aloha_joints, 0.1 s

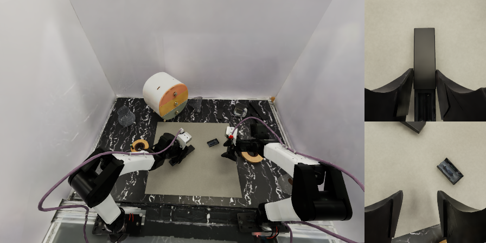R joints 1 85 43 -16 -53 -56, 308 -185 96, 31 80 -51, 94 -32 7, 56. L joints -38 100 45 16 10 6, 317 25 46, 50 -61 -62, -76 -65 2, 34. Camera -81 8 817, 62 2 -78, -1 -100 -3
[-0.662, 1.741, 0.788, 0.279, 0.183, 0.110, 0.38, 0.012, 1.484, 0.756, -0.281, -0.930, -0.982, 0.63]

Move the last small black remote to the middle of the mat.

[-0.683, 1.756, 0.833, 0.278, 0.385, 0.289, 0.20, 0.079, 1.461, 0.687, -0.296, -0.968, -0.975, 0.63]
